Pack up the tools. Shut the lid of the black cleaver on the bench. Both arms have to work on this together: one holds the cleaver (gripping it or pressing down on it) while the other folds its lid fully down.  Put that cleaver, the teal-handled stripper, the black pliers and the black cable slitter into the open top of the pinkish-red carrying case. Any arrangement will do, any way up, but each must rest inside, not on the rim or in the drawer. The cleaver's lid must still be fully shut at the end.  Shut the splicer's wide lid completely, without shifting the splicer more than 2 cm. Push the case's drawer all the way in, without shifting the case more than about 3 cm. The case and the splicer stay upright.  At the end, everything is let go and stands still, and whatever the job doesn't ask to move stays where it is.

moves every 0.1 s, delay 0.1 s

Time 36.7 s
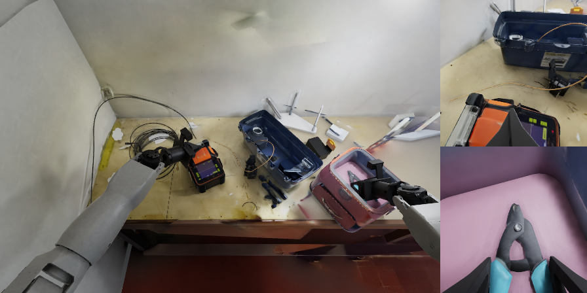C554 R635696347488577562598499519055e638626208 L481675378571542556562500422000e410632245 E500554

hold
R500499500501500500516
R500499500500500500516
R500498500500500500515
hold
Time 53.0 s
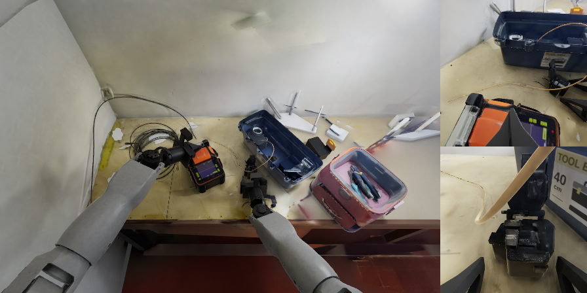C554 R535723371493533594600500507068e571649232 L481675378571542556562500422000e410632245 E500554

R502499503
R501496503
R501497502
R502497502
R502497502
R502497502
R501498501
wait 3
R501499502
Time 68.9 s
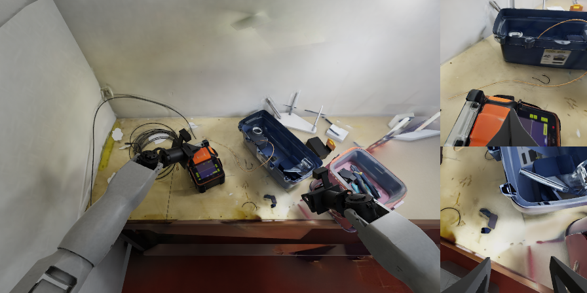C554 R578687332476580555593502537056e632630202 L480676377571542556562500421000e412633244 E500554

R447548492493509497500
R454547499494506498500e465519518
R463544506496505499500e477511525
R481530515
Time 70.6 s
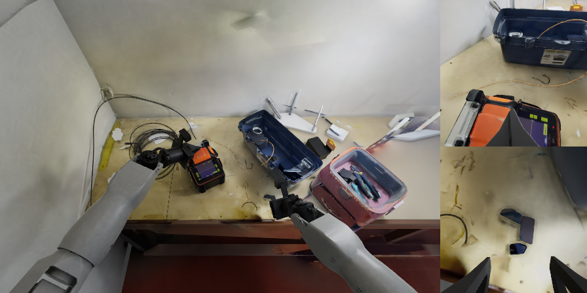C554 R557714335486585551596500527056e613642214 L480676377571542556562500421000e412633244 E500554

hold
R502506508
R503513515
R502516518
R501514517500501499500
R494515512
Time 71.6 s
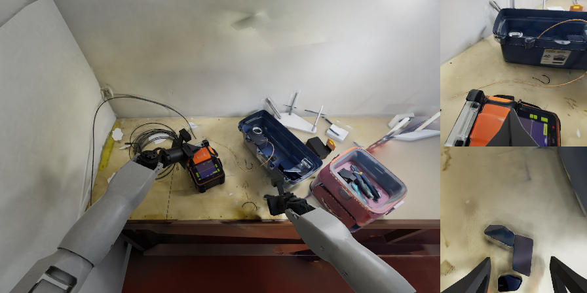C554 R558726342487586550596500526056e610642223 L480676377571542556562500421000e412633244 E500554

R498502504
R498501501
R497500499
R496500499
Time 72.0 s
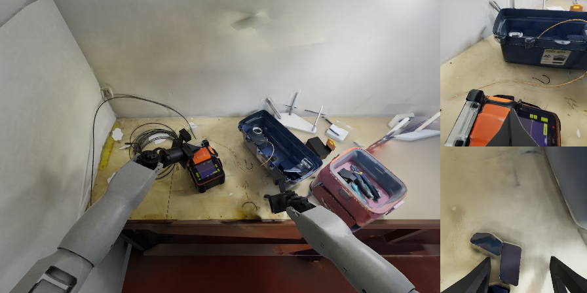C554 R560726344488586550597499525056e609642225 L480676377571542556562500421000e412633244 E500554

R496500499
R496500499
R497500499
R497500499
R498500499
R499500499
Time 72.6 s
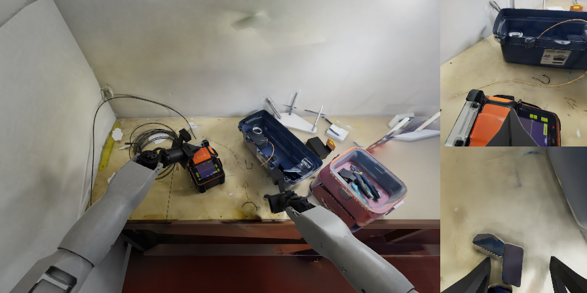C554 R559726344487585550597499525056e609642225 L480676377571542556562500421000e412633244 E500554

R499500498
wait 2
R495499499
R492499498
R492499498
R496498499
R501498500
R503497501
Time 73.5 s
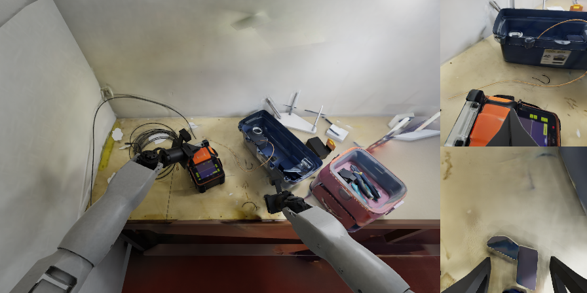C554 R556726344486585551597500526056e608643225 L480676377571542556562500421000e412633244 E500554

R503497501
R503497502
R503497502
R503498501
R502498500
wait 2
R501499500500500500460
R501499500500500500460
R500499501500500500460
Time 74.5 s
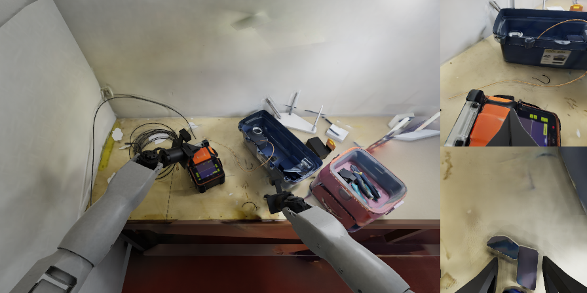C554 R556726344486585551597500526032e608643225 L480676377571542556562500421000e412633244 E500554

R500498501501500500479
R500498500501500500483
R501499499500500500483
R500499500500500500483
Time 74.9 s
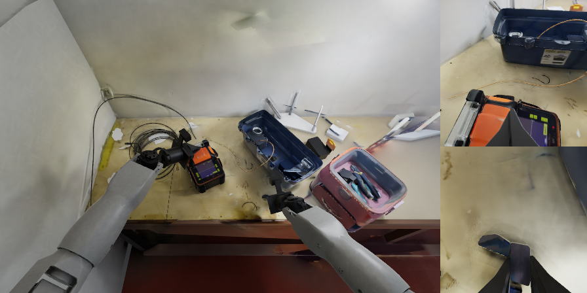C554 R556726344486585551597500526018e608643224 L480676377571542556562500421000e412633244 E500554

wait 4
R501489496
R501479492
R504467487
R509461485501500501490
R522454484
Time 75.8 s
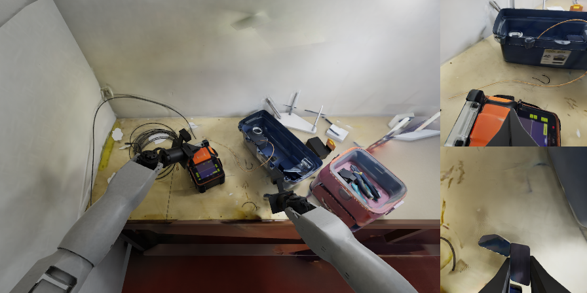C554 R556717342487585552597499526018e612642220 L480676377571542556562500421000e412633244 E500554

R532450484e544477483
R543450488e551471488
R550450493
R554449501
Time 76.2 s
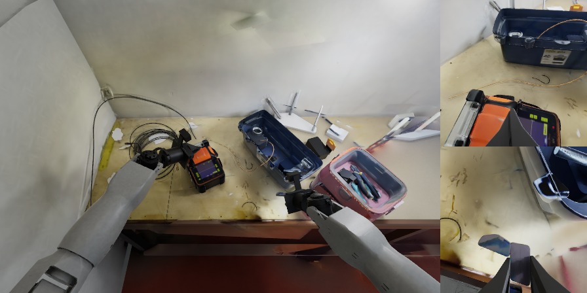C554 R568699336486584552597501526018e626635214 L480676377571542556562500421000e412633244 E500554

R550453501
R546457499500498501490e552453502
R547459499e555445505
R557459503e557438507
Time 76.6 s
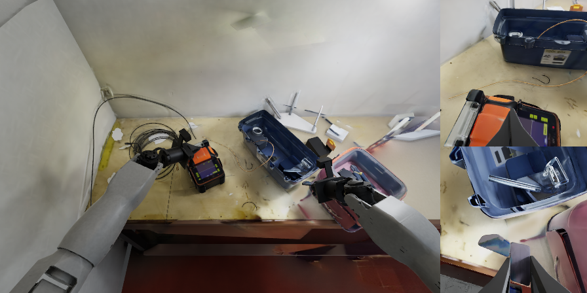C554 R587682338486584553597500526018e642623213 L480676377571542556562500421000e412633244 E500554

R569454509e556432506
R581462514e551430507
R587472515499500499490e545432507
R589487515e536441508
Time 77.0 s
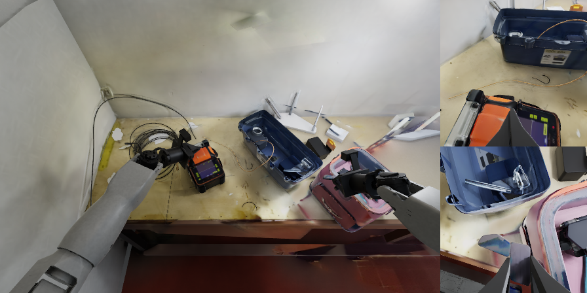C554 R604672339484584552596501528018e656606214 L480676377571542556562500421000e412633244 E500554

R592498517e526452509
R579508517499502498490e514472509
R558516514499502497490
R531522509
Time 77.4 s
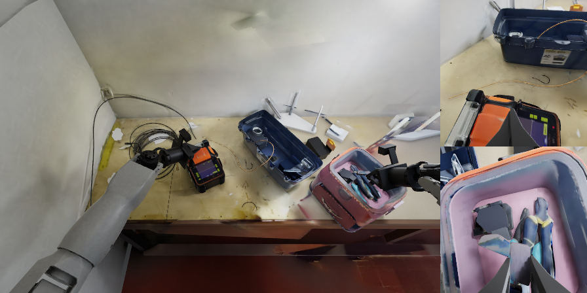C554 R636674344487585550597499526018e664592216 L480676377571542556562500421000e412633244 E500554

R512525504
R507522504
R503518505
R500512505
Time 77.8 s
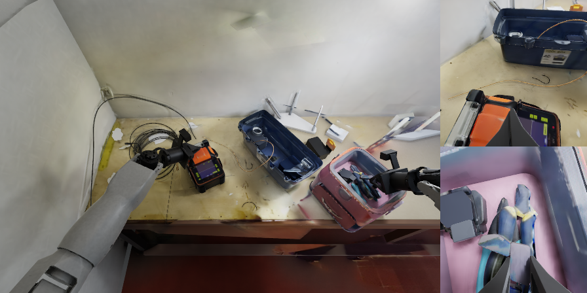C554 R642684345487586549596500526018e662596218 L480676377571542556562500421000e412633244 E500554

R497506504
R497501503
R498499503
R499497503
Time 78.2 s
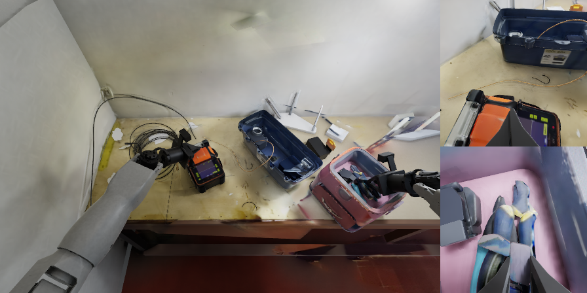C554 R642687345487586550597500526018e661598219 L480676377571542556562500421000e412633244 E500554

R499497503
R499498502
R499498502
R499498502
R499498501
hold
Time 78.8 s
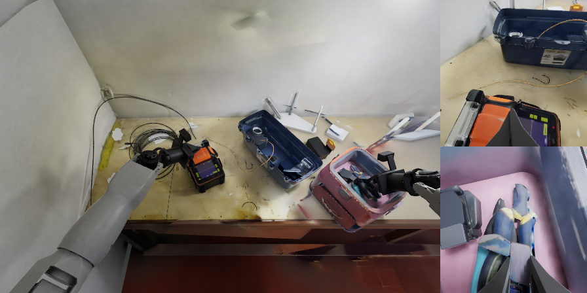C554 R642687346487585550597500526018e661598219 L480676377571542556562500421000e412633244 E500554

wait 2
R500499500500500500540 L500499500500500500540
R499499500500500500540 L500499500500500500540
R500499500500500500537 L500499500500500500540
R500499500500500500516 L500498500500500500540
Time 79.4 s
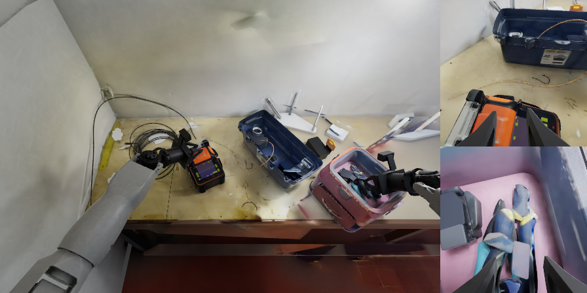C554 R642687346487585550597500526051e661598219 L480676377571542556562500421035e412633244 E500554

L500498500500500500528
L500499500500500500515
hold
hold
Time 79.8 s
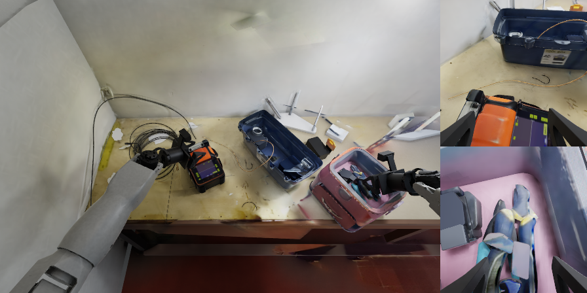C554 R642687346487585550597500526060e661598219 L480676377571542556562500421069e412633244 E500554

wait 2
R501488497
R502478495
R502467492
R507462490
R507462485502499501500
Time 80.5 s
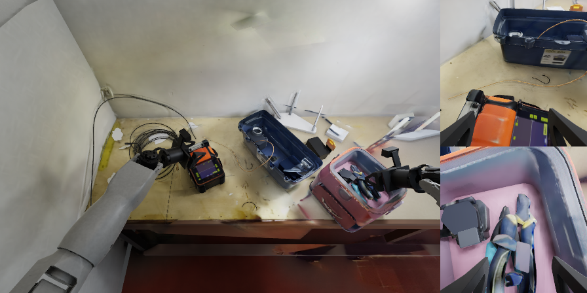C554 R641678346486584552596500527060e664592217 L480676377571542556562500421069e412633244 E500554

R505467481504498502500
R504482482
R504493481502498501500
R500496485504497502500
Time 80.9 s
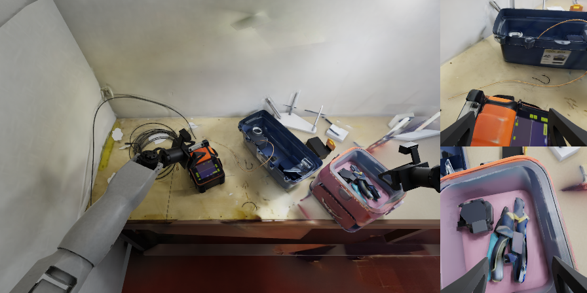C554 R643666342484581556596499529060e670577213 L480676377571542556562500421069e412633244 E500554

R499497480504496503500
R503496482503497502500
R504493483505497502500
R502492483506497503500
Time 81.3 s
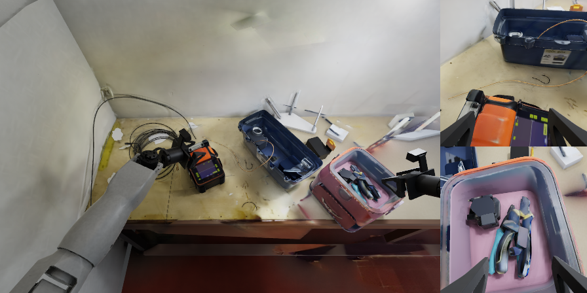C554 R643664337478575562594499534060e673566212 L480676377571542556562500421069e412633244 E500554

R502495484504497502500
R503497487502498501500
R501498493
R499499495
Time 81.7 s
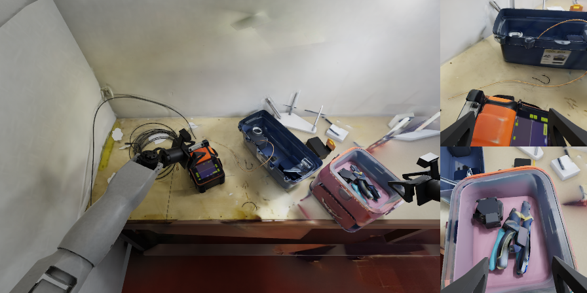C554 R644661333474570567593498537060e675554215 L480676377571542556562500421069e412633244 E500554

R499500497
hold
hold
hold
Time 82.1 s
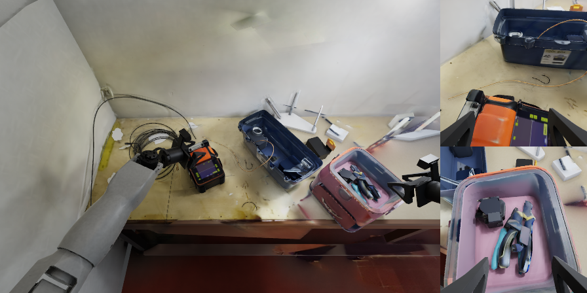C554 R644662332474570567593499538060e675553215 L480676377571542556562500421069e412633244 E500554

hold
hold
hold
hold
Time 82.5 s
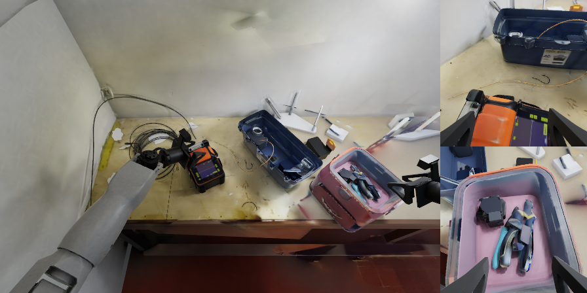C554 R644662332474570566593500537060e675553215 L480676377571542556562500421069e412633244 E500554

hold
hold
hold
hold
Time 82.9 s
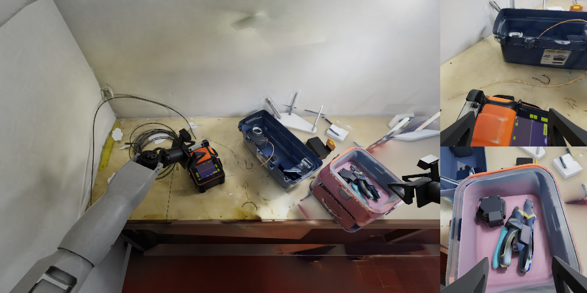C554 R644662332474570566593500537060e675553215 L480676377571542556562500421069e412633244 E500554

hold
hold
hold
hold
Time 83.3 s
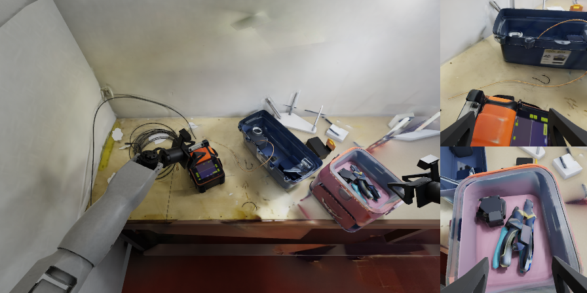C554 R644662332474570566593500537060e675553215 L480676377571542556562500421069e412633244 E500554

hold
hold
hold
hold
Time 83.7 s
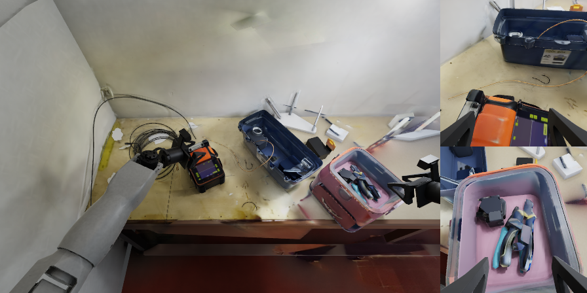C554 R644662332474570566593500537060e675553215 L480676377571542556562500421069e412633244 E500554

done
